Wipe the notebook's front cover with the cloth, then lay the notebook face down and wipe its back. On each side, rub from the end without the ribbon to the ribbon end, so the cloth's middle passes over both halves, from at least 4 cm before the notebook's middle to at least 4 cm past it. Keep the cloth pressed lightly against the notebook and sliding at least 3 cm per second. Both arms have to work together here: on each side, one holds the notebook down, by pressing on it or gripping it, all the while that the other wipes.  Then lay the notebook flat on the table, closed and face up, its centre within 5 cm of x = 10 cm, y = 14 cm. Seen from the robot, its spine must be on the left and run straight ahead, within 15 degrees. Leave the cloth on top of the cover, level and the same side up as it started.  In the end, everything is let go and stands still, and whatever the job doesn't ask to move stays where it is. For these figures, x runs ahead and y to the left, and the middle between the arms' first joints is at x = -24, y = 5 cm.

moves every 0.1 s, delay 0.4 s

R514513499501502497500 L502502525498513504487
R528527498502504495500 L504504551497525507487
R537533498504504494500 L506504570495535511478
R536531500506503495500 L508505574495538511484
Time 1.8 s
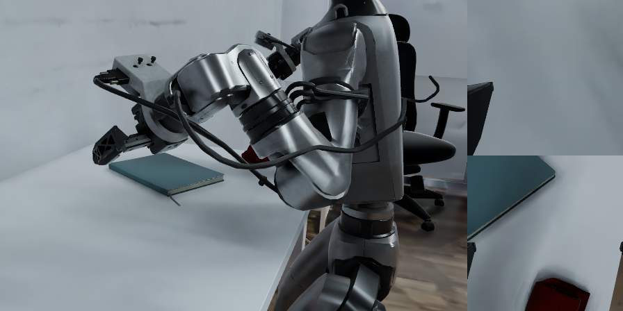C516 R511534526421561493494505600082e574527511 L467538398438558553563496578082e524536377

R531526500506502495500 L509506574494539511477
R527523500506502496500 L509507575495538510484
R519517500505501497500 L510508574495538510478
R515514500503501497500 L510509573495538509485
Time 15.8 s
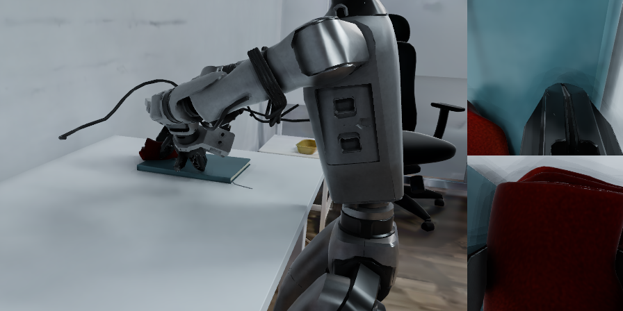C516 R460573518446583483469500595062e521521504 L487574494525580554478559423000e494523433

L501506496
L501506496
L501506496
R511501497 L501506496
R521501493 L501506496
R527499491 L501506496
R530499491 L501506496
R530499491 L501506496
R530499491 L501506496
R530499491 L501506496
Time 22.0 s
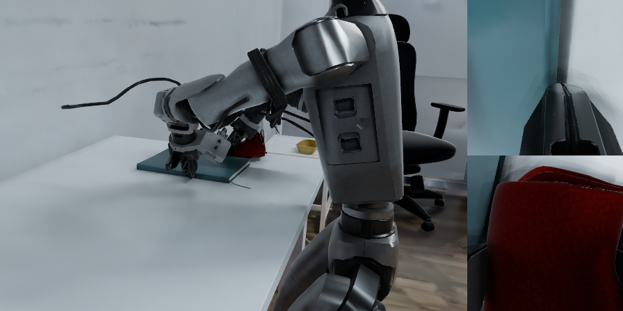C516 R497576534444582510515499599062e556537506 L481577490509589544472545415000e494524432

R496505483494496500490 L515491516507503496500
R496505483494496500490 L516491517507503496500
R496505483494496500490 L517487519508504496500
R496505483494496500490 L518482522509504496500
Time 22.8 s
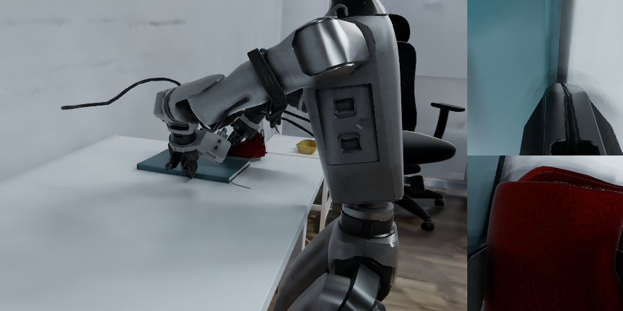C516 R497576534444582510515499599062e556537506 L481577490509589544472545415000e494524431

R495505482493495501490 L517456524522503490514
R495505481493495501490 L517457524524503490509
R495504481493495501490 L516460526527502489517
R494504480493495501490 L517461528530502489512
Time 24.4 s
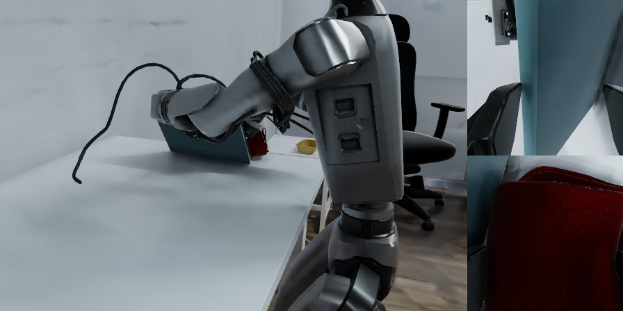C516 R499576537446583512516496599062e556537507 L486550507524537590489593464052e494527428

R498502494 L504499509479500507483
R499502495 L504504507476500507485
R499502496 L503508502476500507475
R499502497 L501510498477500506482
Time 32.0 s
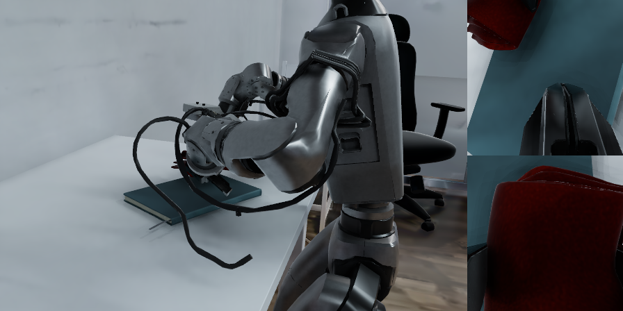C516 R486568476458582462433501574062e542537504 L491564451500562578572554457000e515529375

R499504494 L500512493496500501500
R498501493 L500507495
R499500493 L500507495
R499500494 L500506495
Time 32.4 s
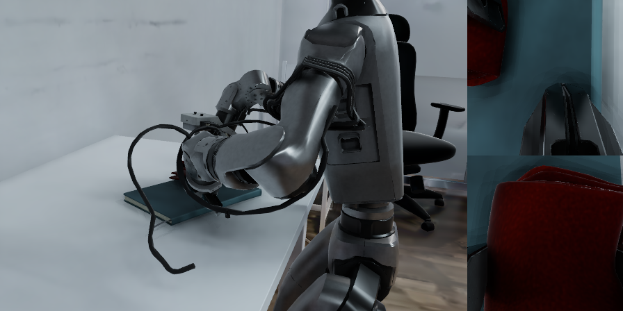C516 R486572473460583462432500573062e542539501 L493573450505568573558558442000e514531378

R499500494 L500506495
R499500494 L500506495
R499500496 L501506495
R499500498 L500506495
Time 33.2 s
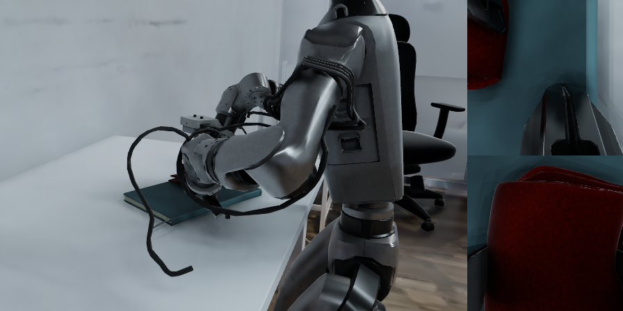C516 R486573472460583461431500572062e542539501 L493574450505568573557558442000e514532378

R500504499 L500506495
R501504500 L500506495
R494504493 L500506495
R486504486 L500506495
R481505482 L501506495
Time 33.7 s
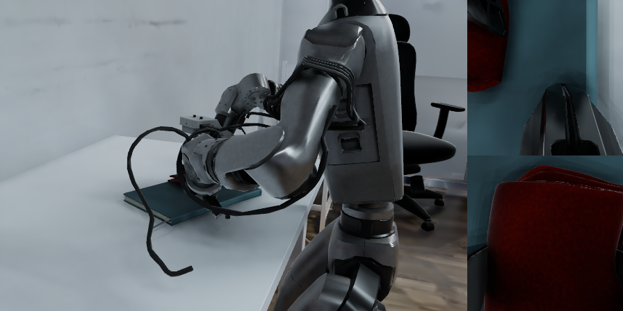C516 R485573472459583461430500572062e541539500 L493574450505568573557558442000e514532378

R482506482 L501506496
R482506483 L501506496
R482506483 L501506495
R482506483 L500505496
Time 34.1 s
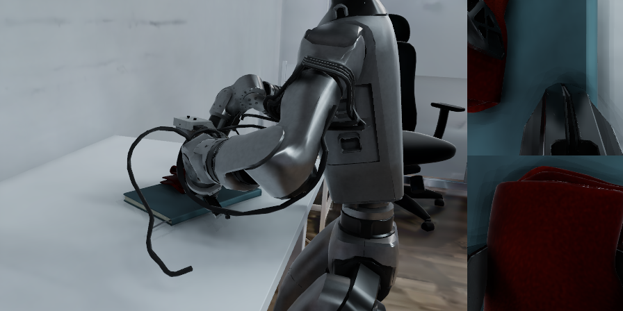C516 R481573468458582461430499572062e538539498 L493574450505568573557558442000e514532378

R482506482 L500505496
R482506482 L500505496
R482506482 L500505496
R482506482 L500505496
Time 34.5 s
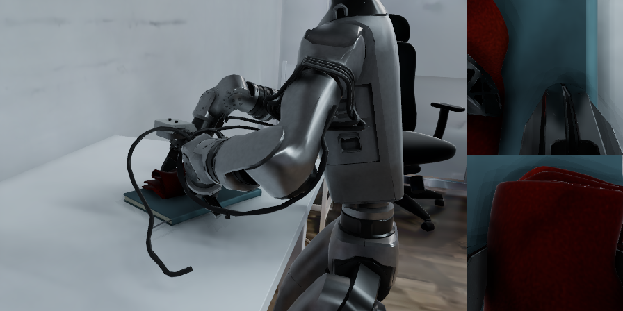C516 R474573461458582461430499572062e530538492 L493574450505568573557558442000e514532378

R482505482 L500505496
R482505483 L500505496
R484505485 L500505496
R489506489 L500505496
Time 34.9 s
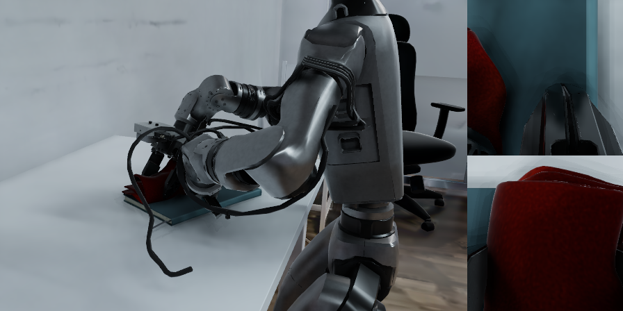C516 R466573454458582461430499571062e523535485 L493574450505568573557558442000e514532378

R492492492 L500505496
R494478493 L500505496
R497480495 L500505496
R498489496 L500505496
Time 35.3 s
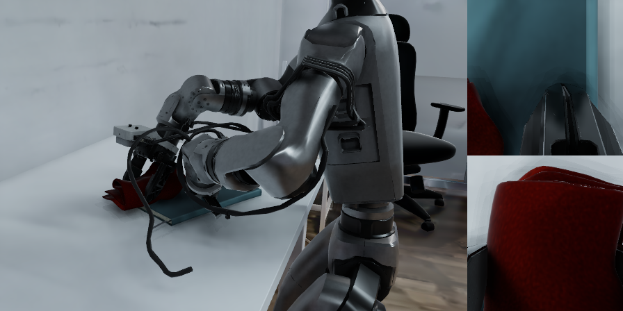C516 R459573448459583461430499572062e517530478 L493574450504568573557558442000e514532378

R500498496 L500505496
R500499496 L500505496
R500500500500500500490 L500505496
L500505496
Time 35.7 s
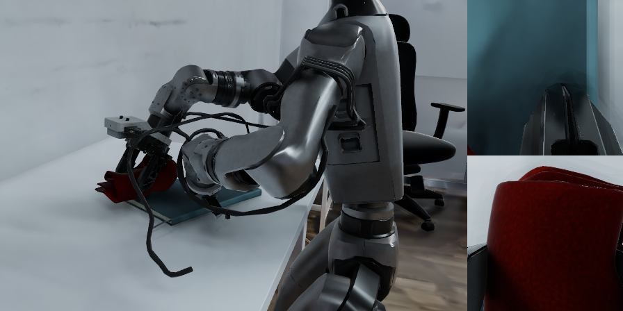C516 R457569447459584463432498573062e515526476 L493574450504568573557559442000e514532378

L500505496
L500505496
L500505496
L500505496
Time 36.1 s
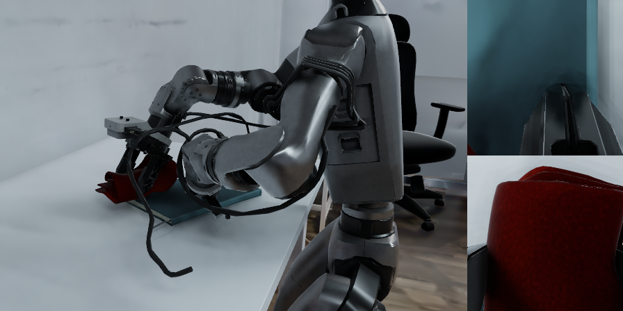C516 R457569447459584463431499573062e515526476 L493574450504568573557559442000e514532378

L500505496
L500505496
L500505496
L500505496
L500505496
L500505496
R501500519500497501490 L500505496
R503500538500495501490 L500505496
R504500551500493501490 L502498496497500499500
R506499547499491501490 L505490497496501497500
R506499547498490501490 L510490492494501495500
R505500547497490501490 L513491489495500495500
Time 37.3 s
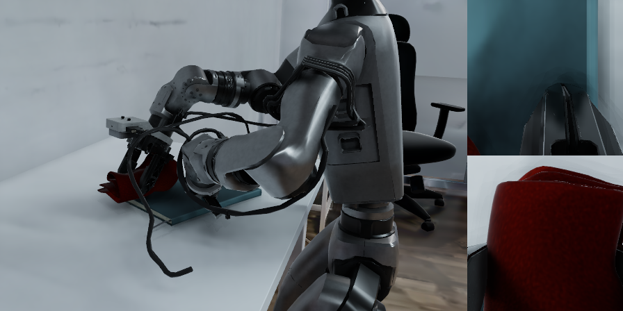C516 R457569451460584463431500572062e515527479 L493574450504568573557559442000e514531378

R505502544498491501490 L513495488496500496500
R505506543498493500490 L513498487496500496500
R504513526498496500490 L508502492
R503520512 L504505497
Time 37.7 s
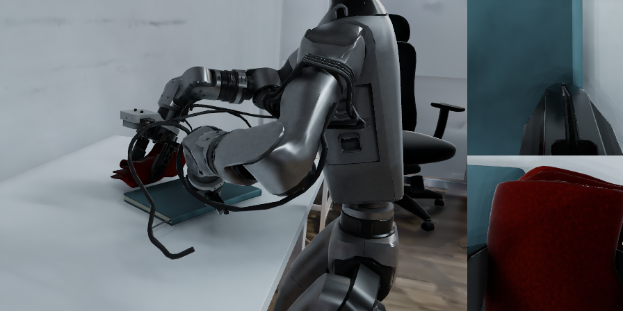C516 R459570471463584460425498566062e518527493 L495573448508573568559551438000e513530377

R503514497 L500508501
R507508494 L500511500
R510504491499500500490 L496509504
R513505489498499497490 L492505508
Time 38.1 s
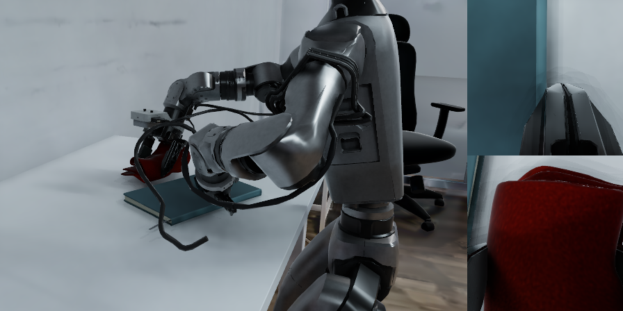C516 R461573483467583456420500560062e520525499 L499573444512576564562545436000e515527375

R511505489498498496490 L490501511502500503500
R510506488497498496490 L489499509502500503500
R509506490497498496490 L487495510504498504500
R509505491497498496490 L483492513506497506500
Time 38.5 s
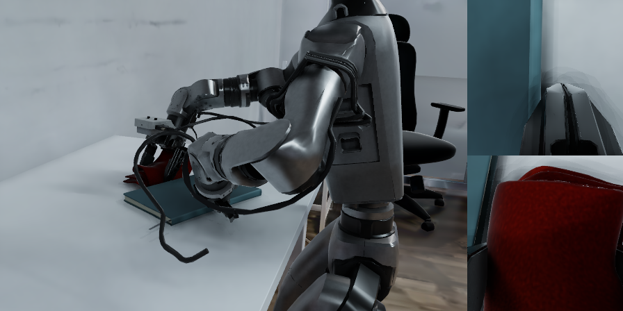C516 R463576480466582454419499559062e522528498 L498576445512575565563545436000e515529376

R509506492497498496490 L484491512506496506500
R509505491496498496490 L484492510505496506500
R509506489496497496490 L486492509505496506500
R509506489495497496490 L486491509506496506500
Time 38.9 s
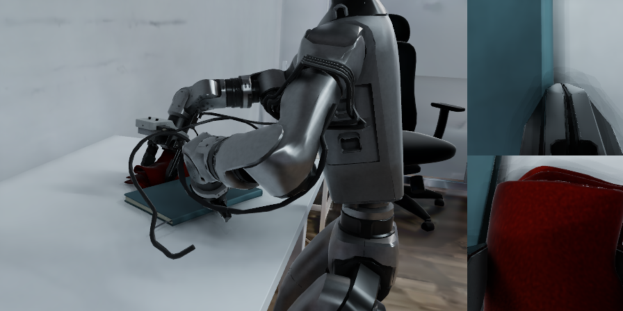C516 R463576480466583455419499559062e522528498 L497577446514576564561544434000e513531378

R510506488495497496490 L487491509506496506500
R510506489496497496490 L486491509505496506500
R510506488496498495490 L487491509505497506500
R510506488496498495490 L487492509505497506500
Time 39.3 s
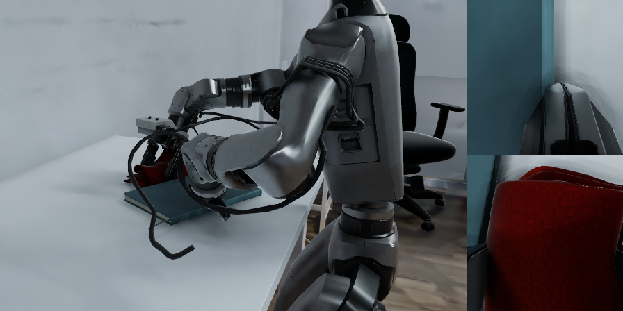C516 R463576480465583456420498560062e523528499 L497577447514575564562544435000e513532379

R510506488495498495490 L488487509506497506500
R509506488495497496490 L489483508507497507500
R509506488495497496490 L488475508508497508500
R510506488495497496490 L486469508508497509500
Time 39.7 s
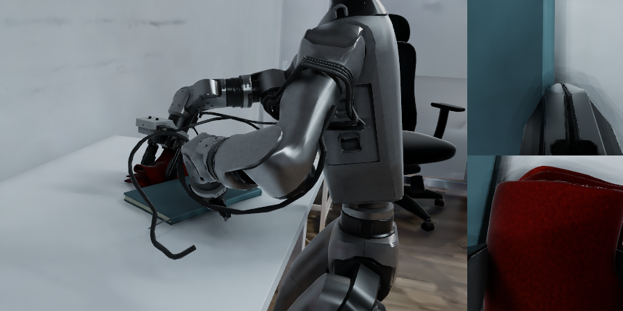C516 R463576481465583456420498560062e523528499 L497577447514575564562544435000e513532379

R510506488496498495490 L485464509511497511500
R510506489496498495490 L484461511513497512500
R510506489496497495490 L483460512516498515514
R510506488495497496490 L482461513517498517509
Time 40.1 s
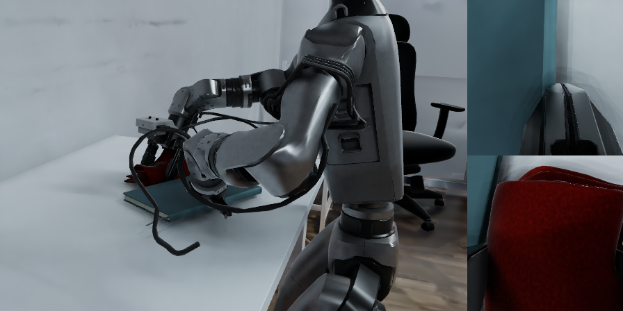C516 R463576480465583456419498559062e523528499 L496575446511576565562546436000e514530377

R510506487495497495490 L480464515520498520517
R510505487495497495490 L477466517522497522512
R509505488495497495490 L476471518523498524513
R507505488495497496490 L474475518523497524508
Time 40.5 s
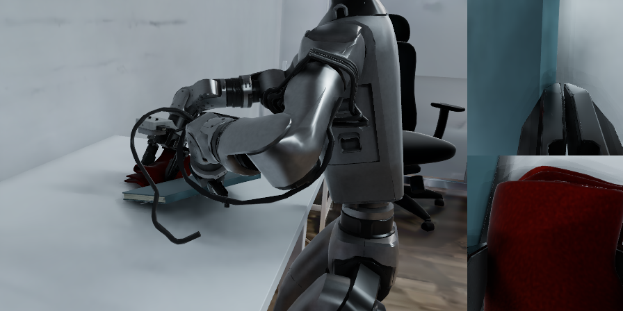C516 R463576481465583457420497560062e523528499 L495566447506571570558555439005e514527375

R506504488495497496490 L476482516521497522511
R505504489496498497490 L481489513518498520508
R504503491496498497490 L484486512512499515518
R502503493497499498490 L486481512507500510515
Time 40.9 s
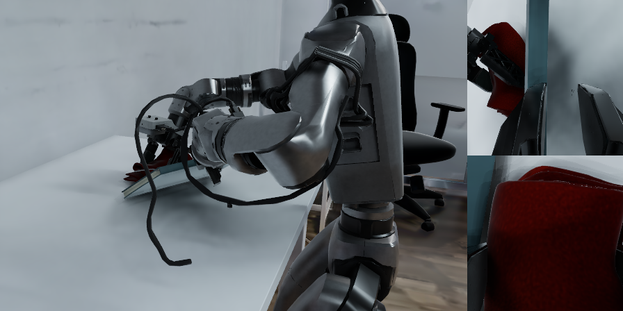C516 R462576483463583459421495561062e523528499 L492556453495552585543578455020e516527374

R502503493497499498490 L490482508502500505523
R502503496 L495483506501500502516
R502503497 L498487503501500499512
R502503497 L498488503500500499500
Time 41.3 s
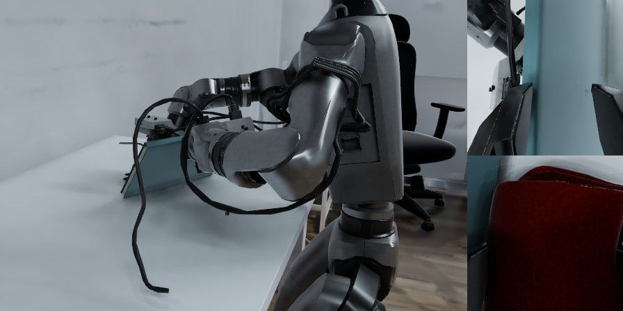C516 R462576482464583458421496561062e522528499 L485550458484530594526593474038e516531377

R503503498 L498495503493500493496
R503502498 L497499504488500488494
R502502498 L497504504483500483483
R502502499 L499510503480500480486
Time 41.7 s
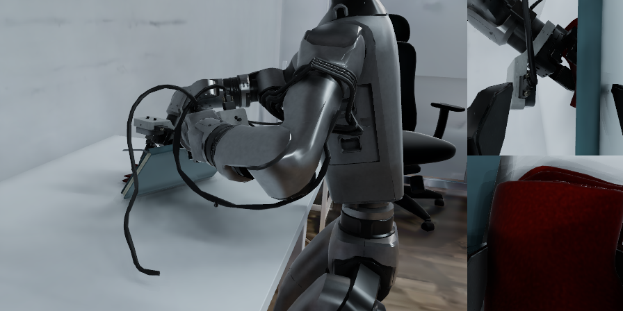C516 R462576481465583456420497560062e522528498 L483547460483532593525593473059e514531378

R502502499 L501512500480500480476
R502502499 L504514497481499480482
R502502499 L504512495488499487464
R502502499 L504508495495499494473
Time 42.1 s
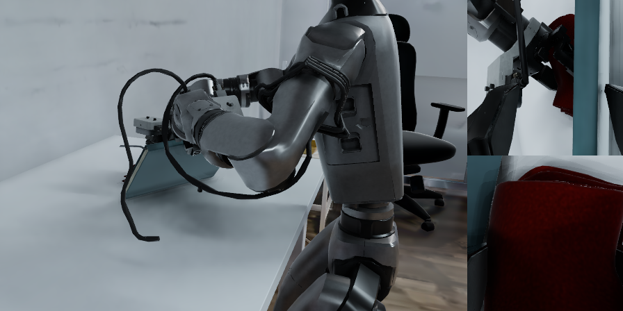C516 R462576481465583456420498560062e522528498 L482548461489549587538583458047e508530381

R502502499 L501502497500499500486
R502502499 L500500499501499501489e504504499
R502502500 L499499499501499501489e503504500
R502502500 L498499500501500501489
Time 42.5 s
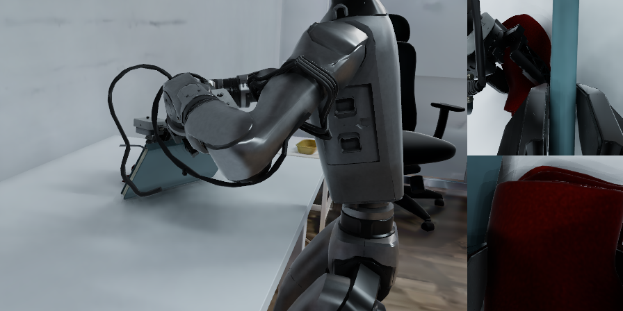C516 R462576481465582456420498560062e522528498 L483552460502566575553563443014e503529385

R502502500 L498499500
R502501500 L498499500
R502501500 L498499500
R501502500 L498499500
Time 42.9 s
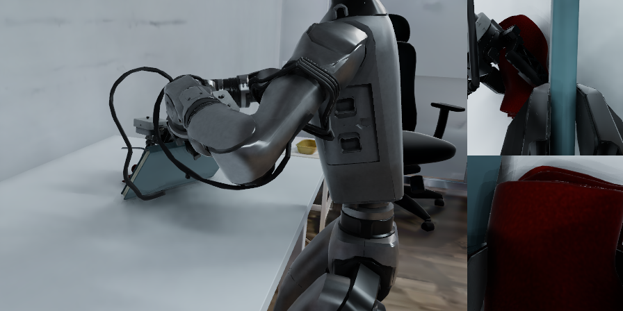C516 R462576480465582455420499560062e522528498 L484553460502566575554563444013e504530385

R501502500 L498499500
R501502500
R501501501
R502502501
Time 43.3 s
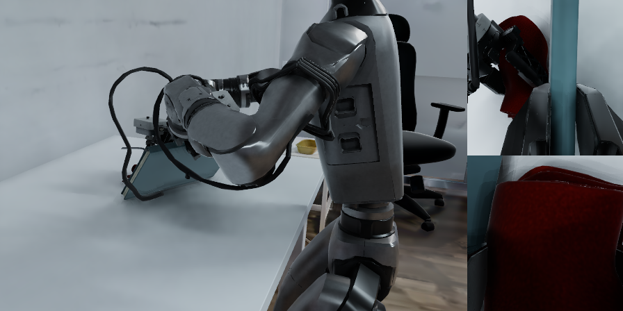C516 R462576480465582455420499560062e522528498 L484553460502566576553563444013e504530385

R496494510 L495487495503498493490
R489487519 L492475490505496486490
R490482532 L483466482507495478490
R491477541 L479462479508495475490
R492481540501510503490 L480461482509493471490
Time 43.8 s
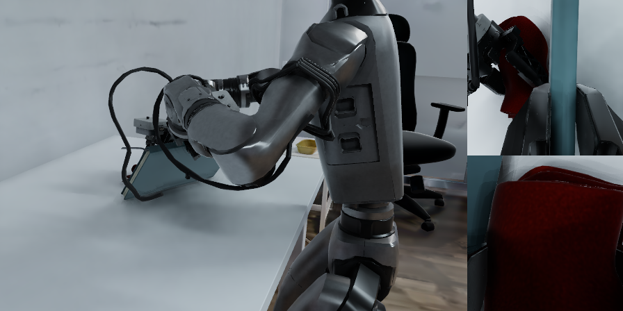C516 R462576480465582455420499560062e521527498 L484553460503565576554563444013e504530385

R491486534501518503490 L484461485508491468490
R490489530501524503490 L489466489506486464490
R490488531501525503490 L489471489504482462490
R490489527501521503490 L490480491502476461490
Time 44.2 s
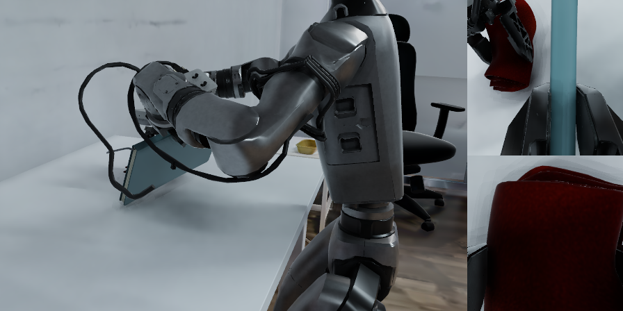C516 R461572490468583455421502561062e518523499 L478545453512560579573549452012e503526383

R491489523501517503490 L490485493501472460490
R493491516502510503490 L490494494500468459490
R495492511502505503490 L491501494500467459490
R495492508502502503490 L491510494501466459490
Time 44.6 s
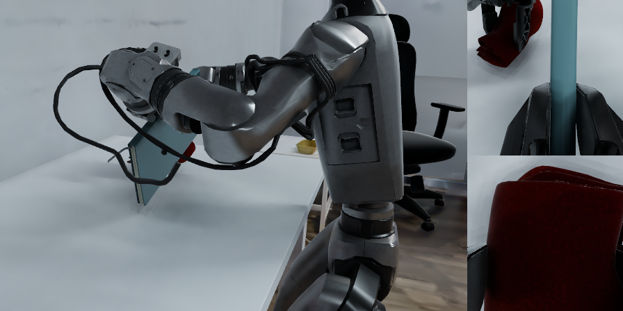C516 R460571498458583464437503578062e520522502 L473536448519548585594514470013e501523383

R495492507502502503490 L491515496503466460490e504528515
R495492507502501503490 L489520496504468462490e505533521
R495492507502501503490 L488522496505470465490
R496494505 L486525494505473468490
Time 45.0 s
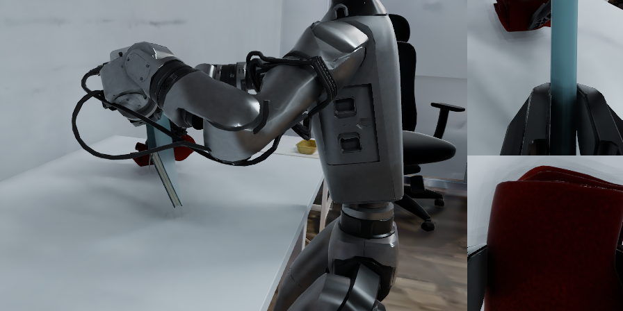C516 R459570501455583468446503584062e521522502 L468537446504543590593466512013e502524383

R496495503 L487526496508476470490
R497496502 L485526496508479475490e507509505
R499498501 L484527498509481478490e505504500
L488517501507489488490
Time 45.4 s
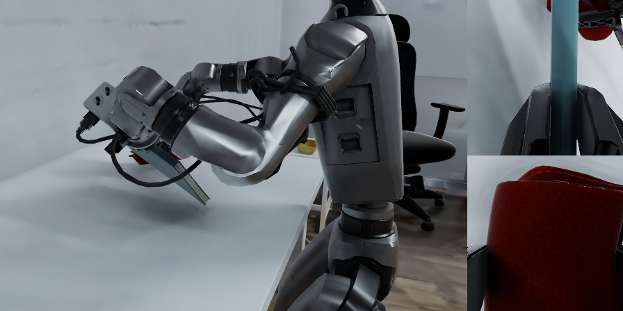C516 R459570502454583469447502585062e521522503 L464548444486544589556429544013e504534389

L494508506506496495490
L498505504500500501514
L499505502496501503513
R499501483 L499509501492501504526
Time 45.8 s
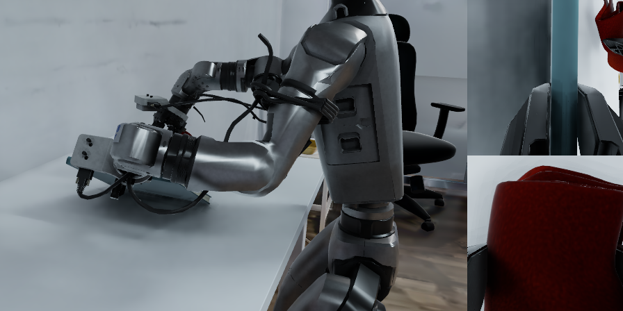C516 R458568503453583470447500585062e520522503 L460560441477545586518415549013e507539393

R497501467 L500511503490502506517
R496501454 L499516501486502507519
R497501453 L499518500484502509512e502500497
R498502454 L496514495485502508507e500497494
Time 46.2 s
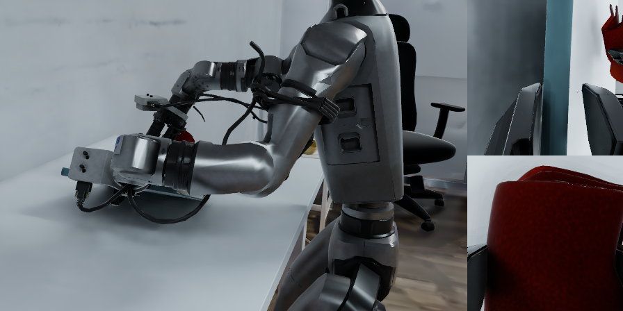C516 R457568502452583470447500585062e520522502 L459563441475545586514414549027e507539393

R498503455 L495510490487502507500
R498503454 L492503485491502506500
R497503456 L490499482494502505500
R496501456 L495482478498502504500
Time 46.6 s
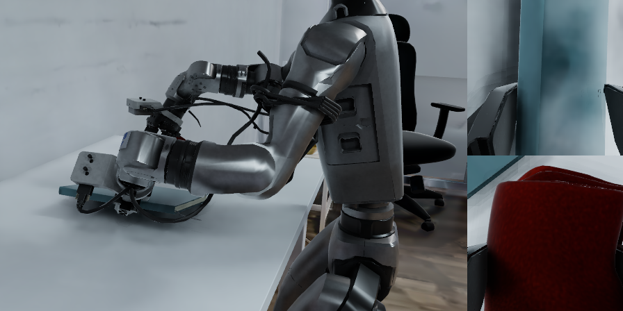C516 R456568487452582469446501584062e520526497 L459570440472558577519425563050e508540393

R495500456 L501471472
R497502457 L511461472498504510512
R497503458 L516459473497507518512
R497503463 L520459473495509525521
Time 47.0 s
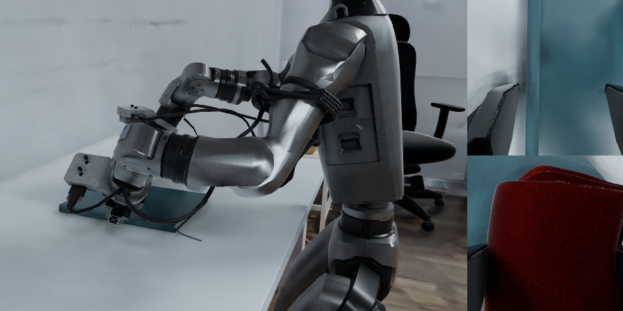C516 R455569470453582468446502584062e518528488 L456572433470565570523434571050e508537389

R497504468 L518456474495510528515
R498503475 L513462480495508526515
R499503480 L508467484496506522508
R500502489 L503478493498504514505
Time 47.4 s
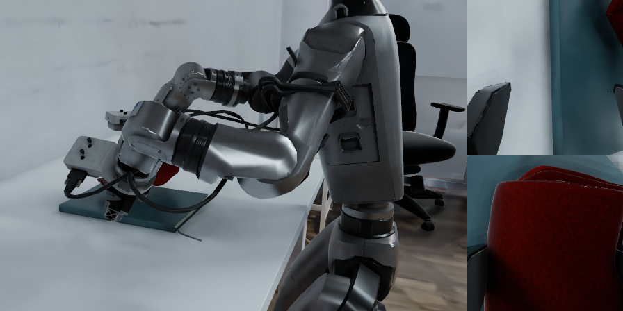C516 R454568455453582469447501584062e515527478 L461563421465565567532441574064e513533380

R500501494 L499487497499502508500
R500500496 L498494501500502504500
R500500497 L499497501
R500500497
